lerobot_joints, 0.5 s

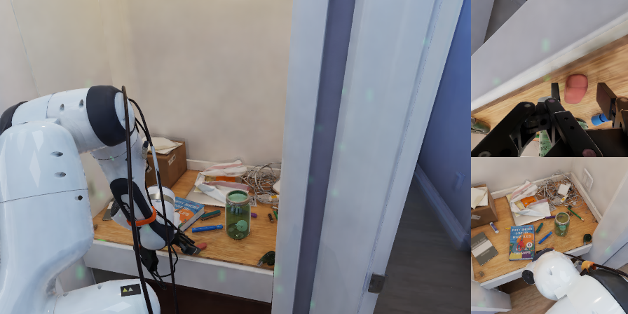R joints 56 31 -23 -129 -90 157 145, 499 244 21, 60 -26 -76, 37 93 -2, 44. Camera -78 -345 761, 74 52 -43, 58 -82 0
{"j1.pos": 55.9, "j2.pos": 31.3, "j3.pos": -23.2, "j4.pos": -129.5, "j5.pos": -90.2, "j6.pos": 156.9, "j7.pos": 145.4, "grip.pos": 50}

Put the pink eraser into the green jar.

{"j1.pos": 55.0, "j2.pos": 31.9, "j3.pos": -23.3, "j4.pos": -128.8, "j5.pos": -91.1, "j6.pos": 158.8, "j7.pos": 145.7, "grip.pos": 50}
